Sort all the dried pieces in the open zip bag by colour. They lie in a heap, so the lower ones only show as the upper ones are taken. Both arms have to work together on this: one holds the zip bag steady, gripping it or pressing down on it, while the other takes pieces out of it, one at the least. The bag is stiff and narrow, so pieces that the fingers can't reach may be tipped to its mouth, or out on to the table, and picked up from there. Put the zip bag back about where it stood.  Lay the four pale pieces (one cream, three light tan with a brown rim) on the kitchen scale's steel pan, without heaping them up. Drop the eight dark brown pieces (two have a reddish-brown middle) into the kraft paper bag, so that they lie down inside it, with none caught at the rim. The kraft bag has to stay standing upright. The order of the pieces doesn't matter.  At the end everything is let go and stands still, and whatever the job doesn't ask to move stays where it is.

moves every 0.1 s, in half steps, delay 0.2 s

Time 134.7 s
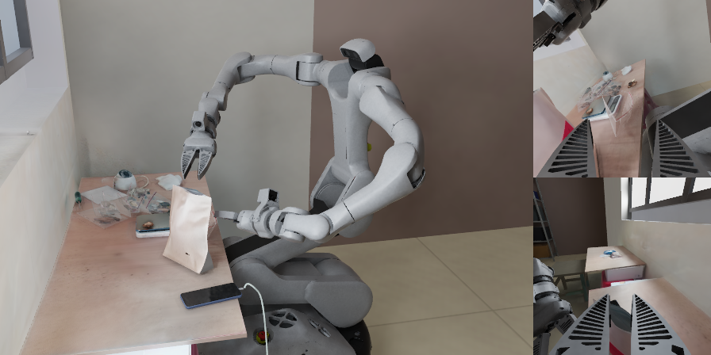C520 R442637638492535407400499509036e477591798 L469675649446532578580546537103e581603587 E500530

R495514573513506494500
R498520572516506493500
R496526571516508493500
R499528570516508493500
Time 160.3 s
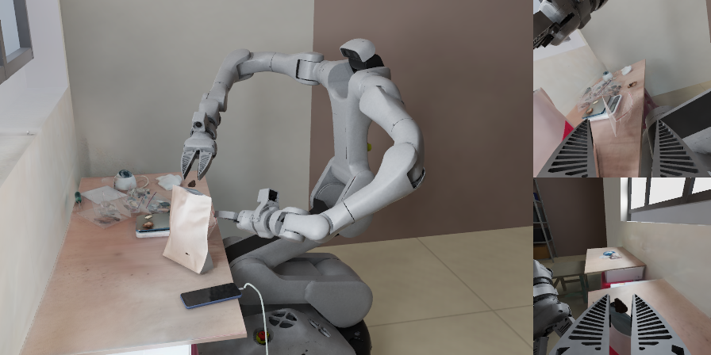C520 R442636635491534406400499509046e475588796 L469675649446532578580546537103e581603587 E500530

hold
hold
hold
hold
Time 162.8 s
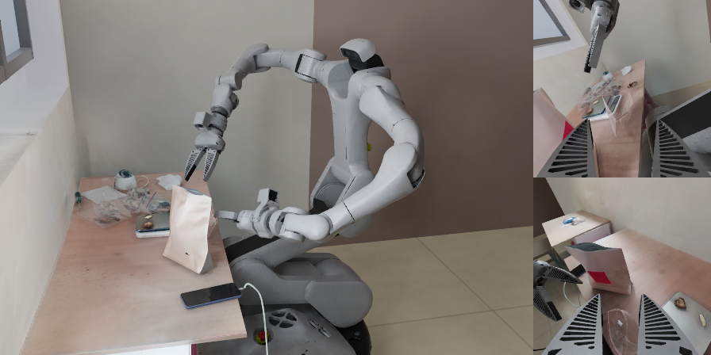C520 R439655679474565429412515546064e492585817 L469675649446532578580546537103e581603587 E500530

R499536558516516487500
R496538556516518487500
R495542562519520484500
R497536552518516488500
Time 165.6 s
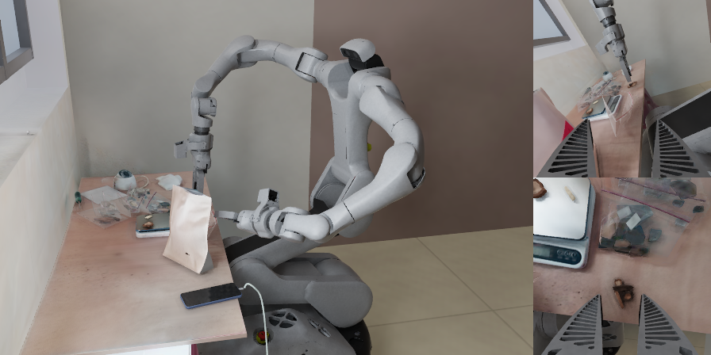C520 R432694735490599497468500595064e479575802 L469675649446532578580546537103e581603587 E500530

R507504505e496488494
R506504502e496488494
R498494495
R500496496
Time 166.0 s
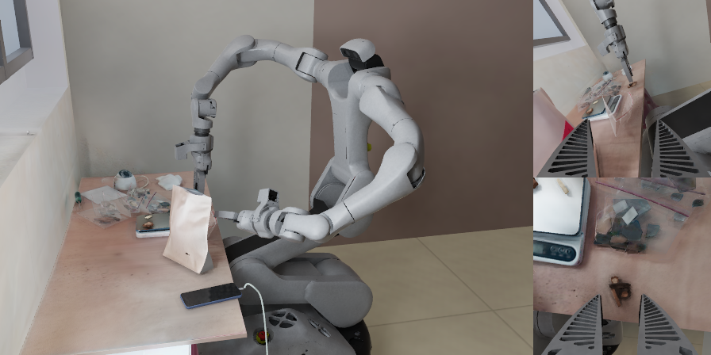C520 R433695737491600498468499595064e479575802 L469675649446532578580546537103e581603587 E500530

hold
hold
R497504497501502498493
R493508495501502498493
R493512497
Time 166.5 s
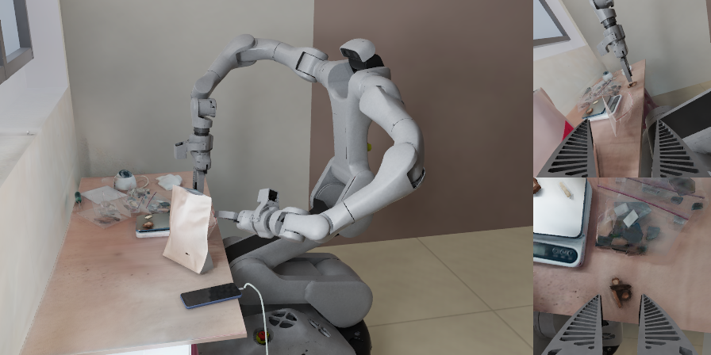C520 R432695736491600498468499595063e478574802 L469675649446532578580546537103e581603587 E500530

R493510495
R491510495
R491510495
R491512495e491494484
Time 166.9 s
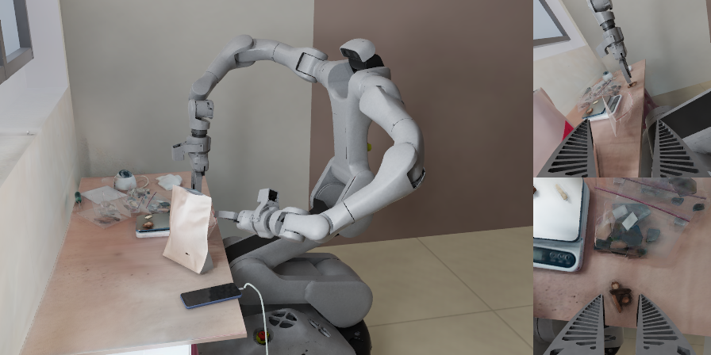C520 R430696736491600498470499595057e477574800 L469675649446532578580546537103e581603587 E500530

R491510495e491492484
R492512499
R490510498
R494514500
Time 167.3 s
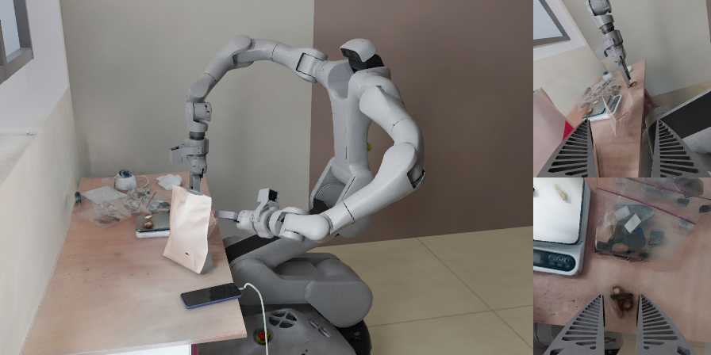C520 R429698734491600498469499595057e475574797 L469675649446532578580546537103e581603587 E500530

R492516499
R494512500
R496510500
R498510499
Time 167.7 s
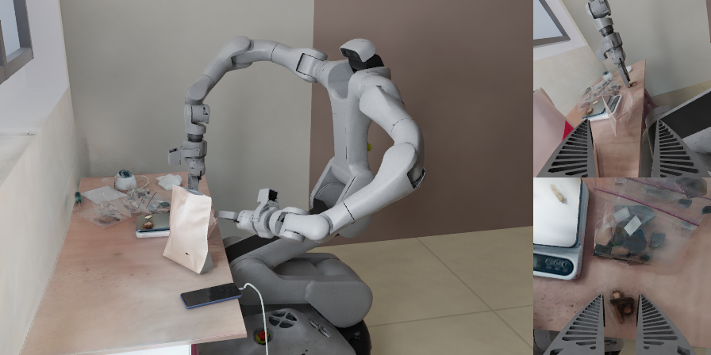C520 R428700734492600498469499595057e474574795 L469675649446532578580546537103e581603587 E500530

R498508499
R498506499
R498506499
R500508500
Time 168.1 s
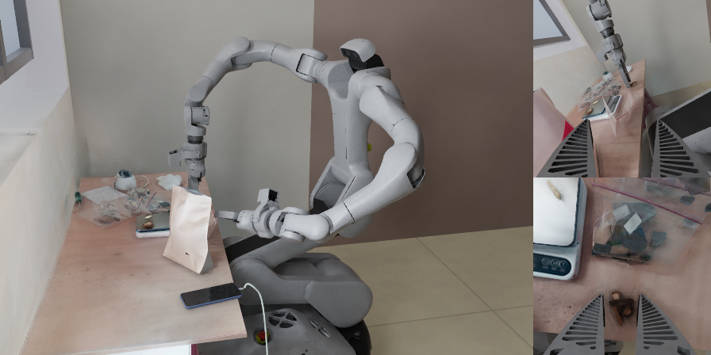C520 R428701734492600498469499595057e474575795 L469675649446532578580546537103e581603587 E500530

R500508500
R501508498
R500506500
R498506499
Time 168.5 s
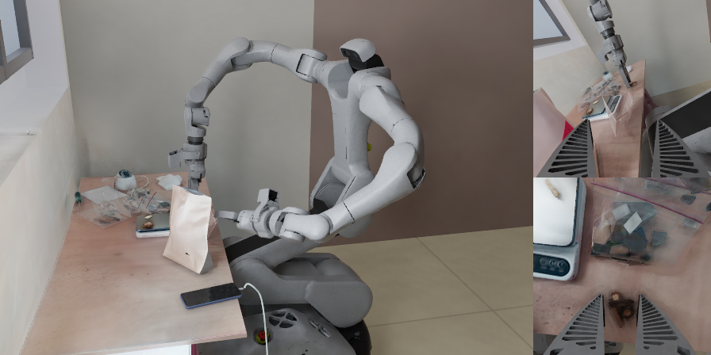C520 R428702734492600498469499595057e474576795 L469675649446532578580546537103e581603587 E500530

R498506499
R498508499
R498506499
R498504499
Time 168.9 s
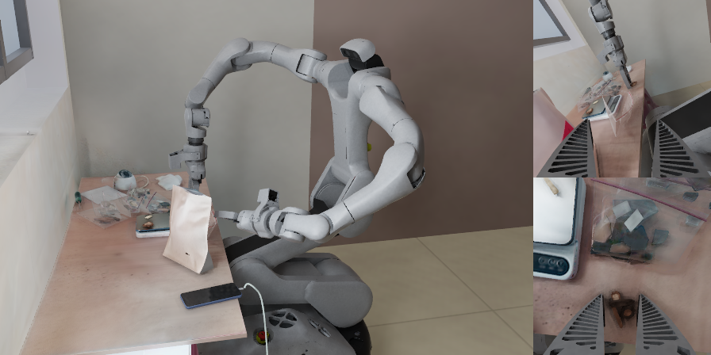C520 R428703734492600498469499595057e474576795 L469675649446532578580546537103e581603587 E500530

R496502499
hold
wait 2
R498500499500500500495
R500500500500500500495
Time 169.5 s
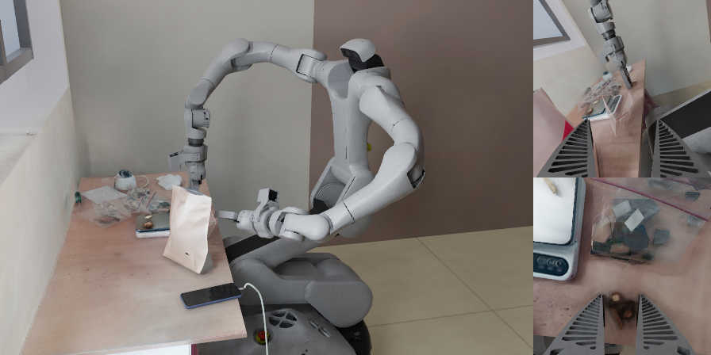C520 R428704734492600498469499595057e474576795 L469675649446532578580546537103e581603587 E500530

R500500500500500500495
R500500500500500500495
R500500500500500500495
R500500500500500500495
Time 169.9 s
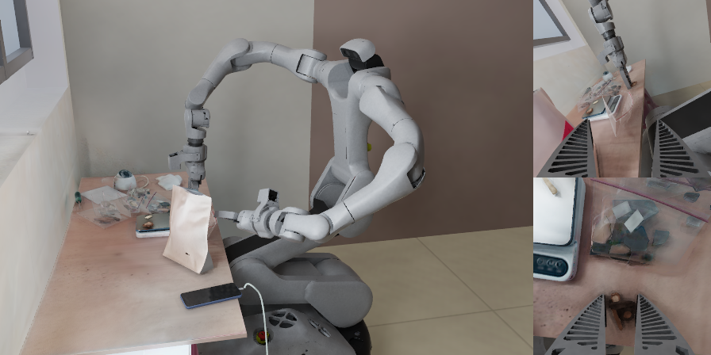C520 R427704734491600498469499595049e474576795 L469675649446532578580546537103e581603587 E500530

R500500500500500500495
R500500500500500500495
R500500500500500500495
R500500500500500500495
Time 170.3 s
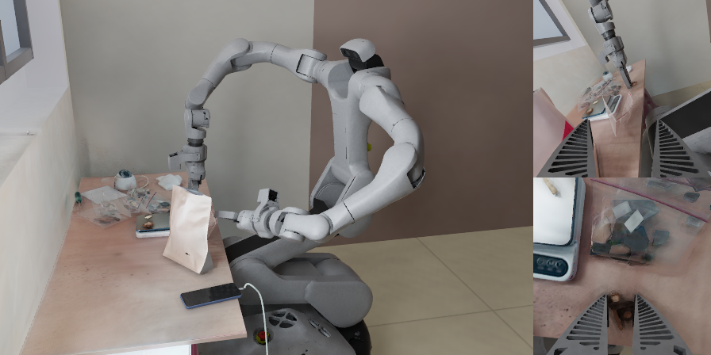C520 R427704734491600498469499595043e474576795 L469675649446532578580546537103e581603587 E500530

R500500500500500500495
R500500500500500500508
hold
hold
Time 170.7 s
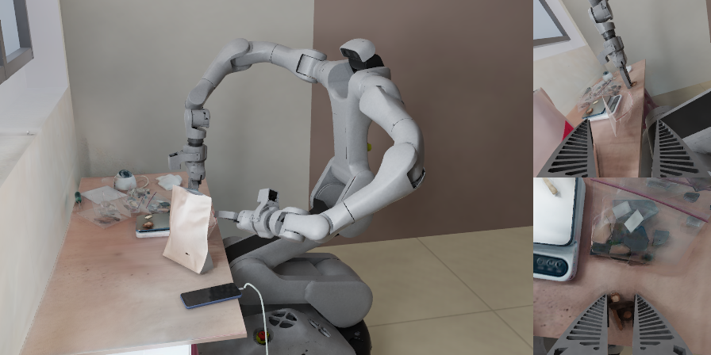C520 R427704734491600498469499595042e474576795 L469675649446532578580546537103e581603587 E500530

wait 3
R501470498497496503500
R500442494495494507500
R503416469491492513500
R508410445486488518500
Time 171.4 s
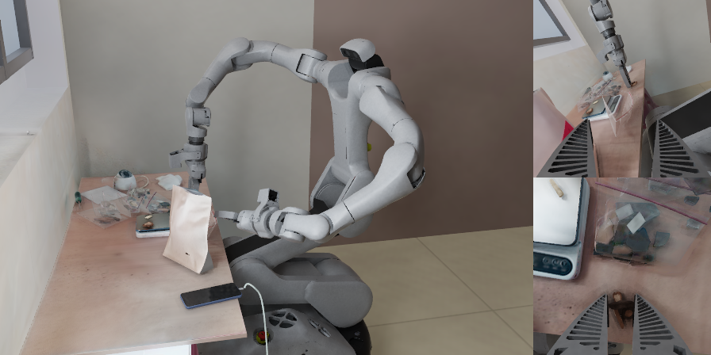C520 R428701733490599496467500595042e475575796 L469675649446532578580546537103e581603587 E500530

R509416420482486523500
R510426407482486525500
R512430402480486524500
R512430402481486523500
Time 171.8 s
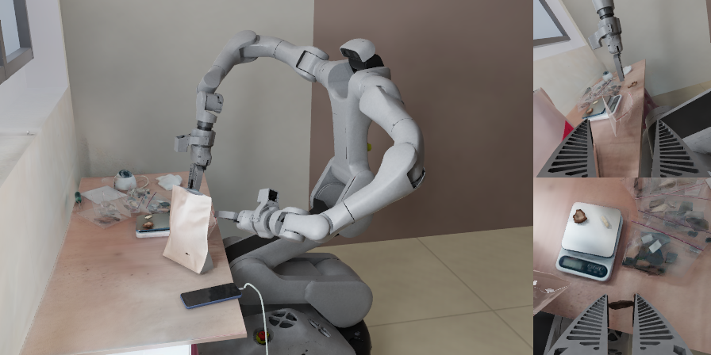C520 R430685721478596486459504591042e480570803 L469675649446532578580546537103e581603587 E500530

R512430402481486523500
R512432402482484523500
R517436401482484525500
R519438400482484525500e493510491
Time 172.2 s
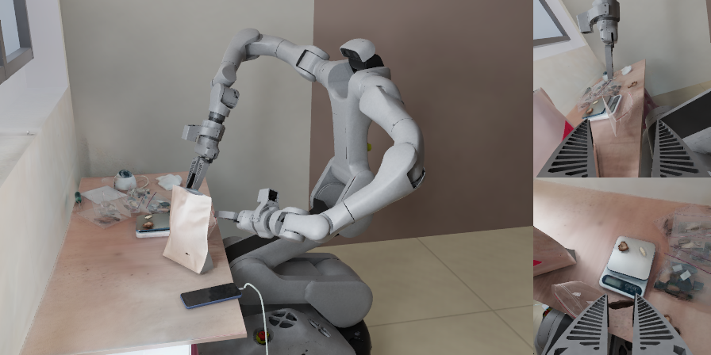C520 R432671701465589470448508585042e481569805 L469675649446532578580546537103e581603587 E500530

R524454415483486521500e492516493
R526474433485486518500
R526478439487488517500
R529482436486488518500
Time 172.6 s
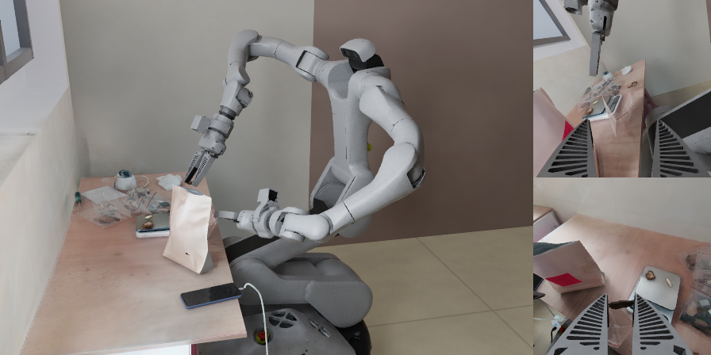C520 R434659682454577455438509578042e479571803 L469675649446532578580546537103e581603587 E500530

R532486433484486520500
R533496448488488515500
R535504453488488515500
R537502443486486520500
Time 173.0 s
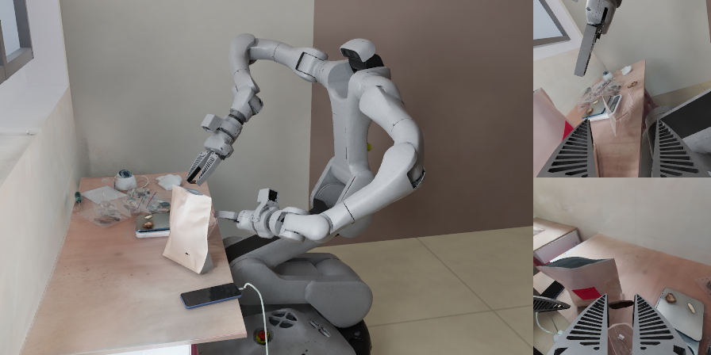C520 R439653668449564442430507571042e477574800 L469675649446532578580546537103e581603587 E500530

R535510458489488513500
R528504455489490511500
R517490444488490515500
R515488439490490515500
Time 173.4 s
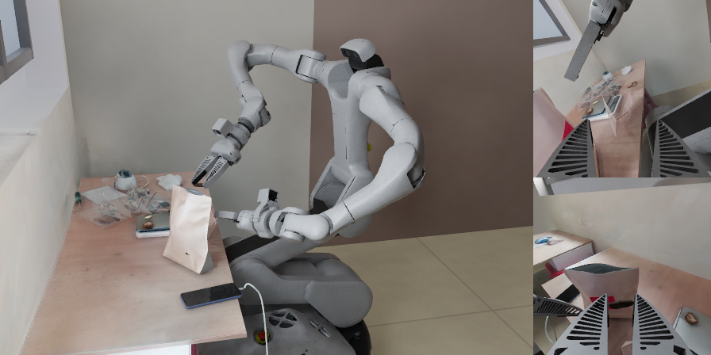C520 R444651657447551432423505563042e475580796 L469675649446532578580546537103e581603587 E500530

R496470426491490513500
R480452413491490513500
R477452420492492510500
R481464437495494507500
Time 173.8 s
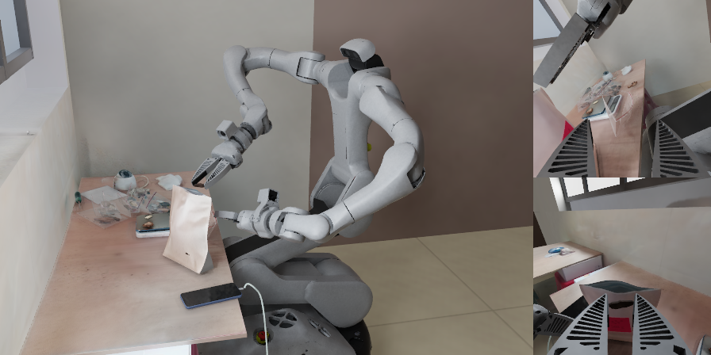C520 R445645644448539424418501557042e471582788 L469675649446532578580546537103e581603587 E500530

R488482465e493508478
R495498490e498510495
R499514504
R497508503
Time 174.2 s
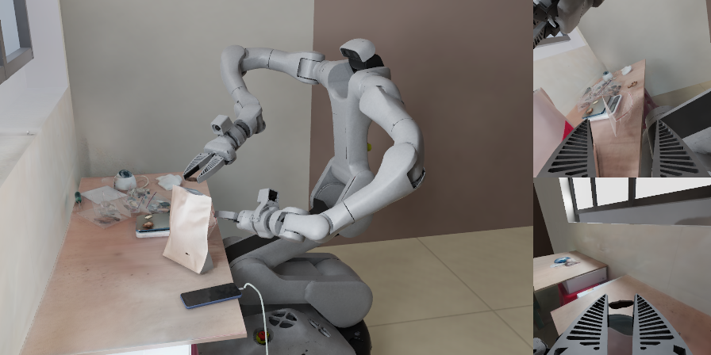C520 R442637633449533421416500554042e468582781 L469675649446532578580546537103e581603587 E500530

R497506503
R497506503
R499506504
R499504502
R499504502
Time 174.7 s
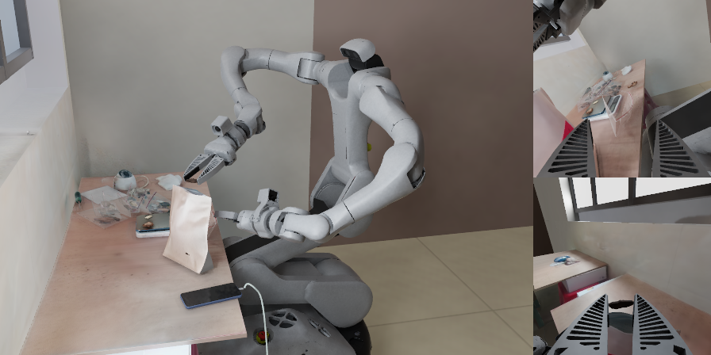C520 R442638633449534421416499554042e469583781 L469675649446532578580546537103e581603587 E500530

hold
hold
hold
R499502502500500500514
R499502502500500500509
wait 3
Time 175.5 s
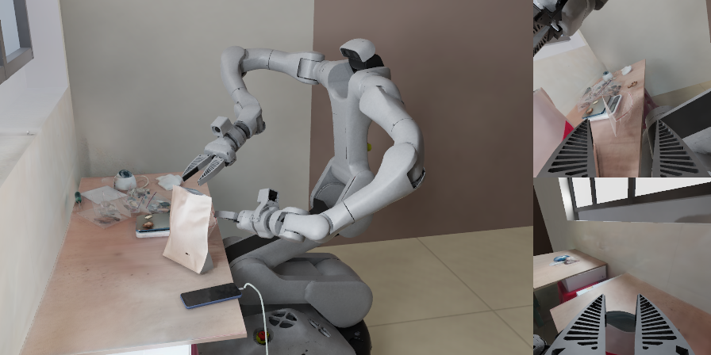C520 R442638633449534421416499554051e469583781 L469675649446532578580546537103e581603587 E500530

hold
hold
hold
hold
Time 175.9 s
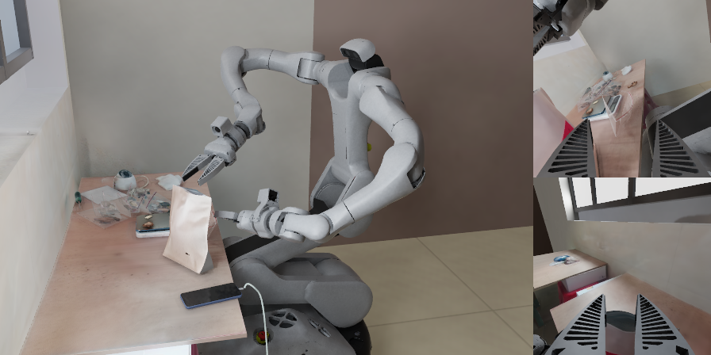C520 R442638633449534421416499554051e469583782 L469675649446532578580546537103e581603587 E500530

hold
R499500525501502498500
R499500553504504495500
R497502569505506491500
R493508573508508490500
R493514574509510488500
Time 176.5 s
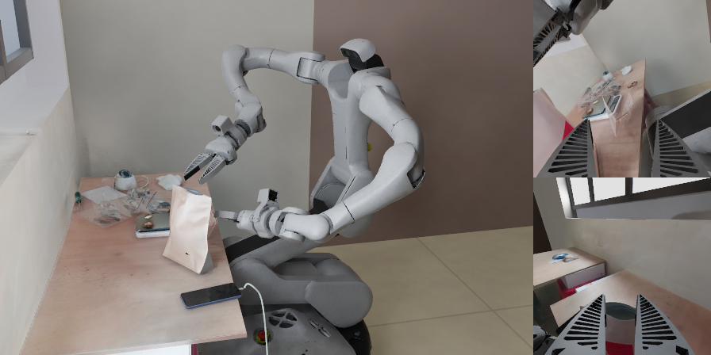C520 R442640640448537423417500556051e471582787 L469675649446532578580546537103e581603587 E500530

R494520571509512487500
R493526568511514483500e524500544
R493530568513514483500e524502539
R493514540506508490500
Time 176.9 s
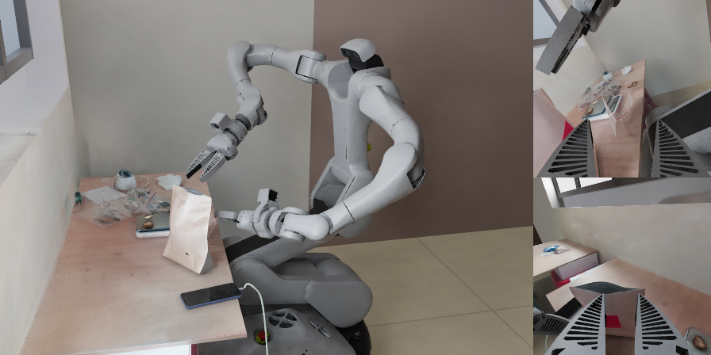C520 R442645654447547429421504561051e475580797 L469675649446532578580546537103e581603587 E500530

R496514539506508490500
R496524554510510485500
R496530567513512483500
R496516539507508492500
